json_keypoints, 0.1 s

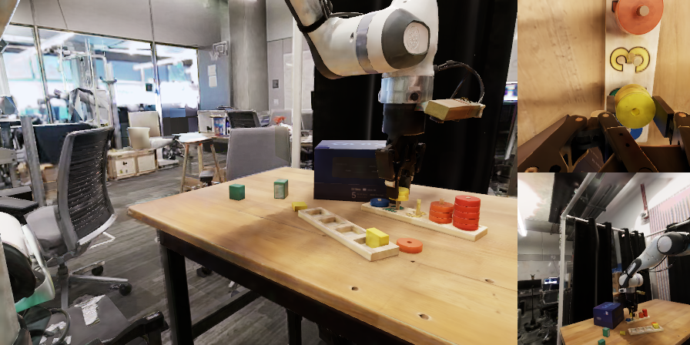R 663 -13 50, 1 0 -100, -100 5 -1, 36. Camera 59 -307 224, 63 75 -21, 76 -65 -3
{"arm": {"points": [662.4, -13.4, 169.8, 691.3, -14.9, 50.0, 635.5, -12.0, 49.6]}}

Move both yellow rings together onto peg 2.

{"arm": {"points": [662.9, -13.3, 169.5, 673.8, -14.0, 49.6, 653.6, -12.9, 49.5]}}
